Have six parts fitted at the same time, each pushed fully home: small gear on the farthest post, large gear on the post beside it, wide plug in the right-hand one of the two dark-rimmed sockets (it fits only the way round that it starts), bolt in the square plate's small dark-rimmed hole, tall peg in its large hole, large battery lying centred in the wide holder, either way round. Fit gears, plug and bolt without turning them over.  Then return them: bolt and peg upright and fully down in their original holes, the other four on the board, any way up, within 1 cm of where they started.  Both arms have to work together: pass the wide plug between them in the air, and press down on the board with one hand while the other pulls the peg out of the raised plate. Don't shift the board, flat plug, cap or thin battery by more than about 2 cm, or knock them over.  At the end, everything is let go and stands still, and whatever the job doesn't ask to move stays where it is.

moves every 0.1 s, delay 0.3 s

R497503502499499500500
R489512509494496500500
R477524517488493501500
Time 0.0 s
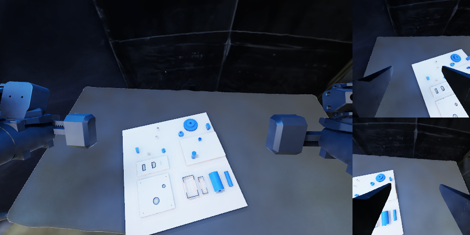C555 R560567292507562578600497494087 L434572301505567574600503491087

R465536522484490501500
R455547523480488500500
R447556520477486498500
R442562514476485497500
R441565507475485496500
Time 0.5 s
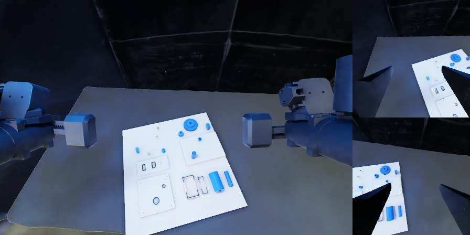C555 R552576297500573569600497502087 L434572301505567574600503491086

R443564499476486495500
R448559492479487494500
R456551489483489494500
R468539489487491495500
R481524492492495497500
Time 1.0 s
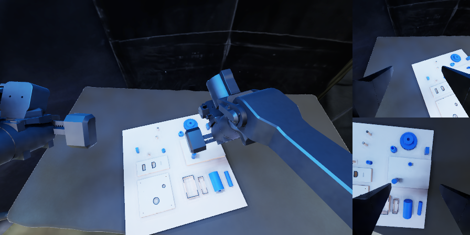C555 R522611303493596528595498531087 L434572301505567574600503491086

R493509497497498499500
R498501500
hold
hold
hold
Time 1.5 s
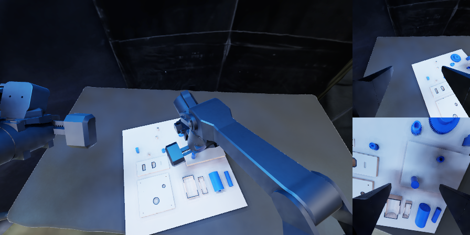C555 R510625299496599511591499541087 L434572301505567574600503491086

L501503501
L505512502499501500500
L510524503498503500500
L514536502498504500500
L517546501497505500500
L520554497497506500500
L520559492496507500500
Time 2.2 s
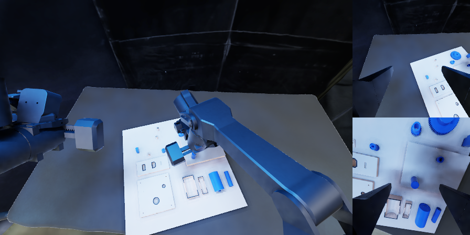C555 R510625299496599511591499541087 L436579301507568573599503488086

L520561487496507500500
L519560481496507500500
L517559476496507500500
L514554474497506500500
L510546474497505500500
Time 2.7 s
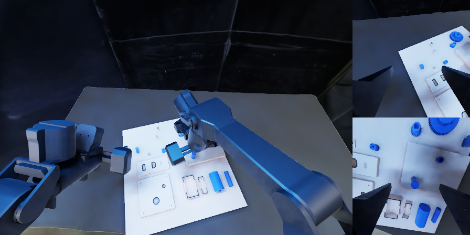C555 R510625299496599511591499541087 L445604298513573568598502479086

L507537476497504500500
L504527480498503500500
L503516488
L502506495
hold
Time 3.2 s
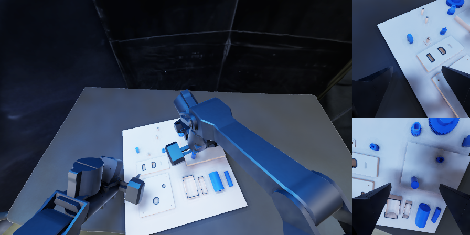C555 R510625299496599511591499541087 L451630284519577561595501469086

hold
hold
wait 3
R500506500500500500460 L499502500500501500460
R499511499500500501460 L499503500500501500460
R500512499499500501466 L500503500500500500460
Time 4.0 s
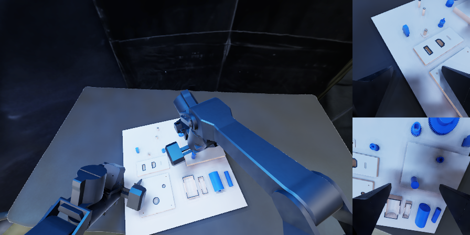C555 R510625299496599511591499541087 L452633282520577561595501468086

R500507499499499500487 L501503500500500500460
R500506500500499500507 L500503500500500500471
R500507500 L500503500499500500485
R500508500 L500504500
R500506500 L501503500
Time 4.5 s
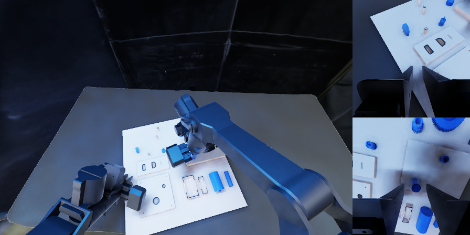C555 R510628299495599511591500541037 L452634282521577561594501467008

R500505500 L501502500
R500505500 L500502500
R500506500 L500502500
R500506500 L500503500
R500505500 L500502500
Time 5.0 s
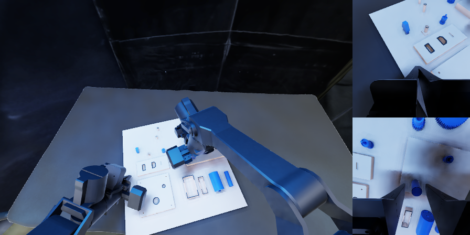C555 R510632299495599511591500541036 L452635282521577560594500467000

R500504499 L500501500
R500502500 L500503500
R501502500 L500504500
R501502500 L500504500
R500501500500500500464 L500504500
